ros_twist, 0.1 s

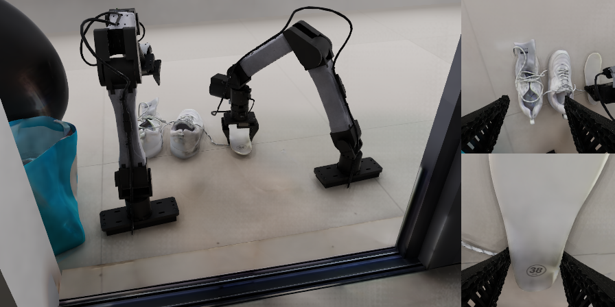R 274 -60 13, -1 0 -100, -22 -98 0, 71. L 401 215 206, 31 -23 -92, -33 -94 13, 84. Camera -857 335 778, 79 -25 -57, -31 -95 0

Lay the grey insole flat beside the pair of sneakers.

right_twist: {linear: {x: 0.000, y: 0.000, z: 0.000}, angular: {x: 0.00, y: 0.00, z: 0.00}}
right_gripper: {position: 0.067}
left_twist: {linear: {x: 0.000, y: 0.000, z: 0.000}, angular: {x: 0.00, y: 0.00, z: 0.00}}
left_gripper: {position: 0.085}
